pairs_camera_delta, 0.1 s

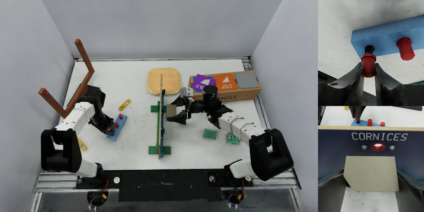R 56 28 882, -98 6 17, 4 -86 51, 64. L -244 130 969, 2 50 86, 58 -71 40, 16. Camera 959, -2 -51 -86

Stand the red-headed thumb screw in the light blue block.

R: position x=+0 y=+0 z=+0 grip=-41 | L: position x=+0 y=+2 z=+4 rotation rx=-0.3 ry=-6.0 rz=-10.2 grip=-16
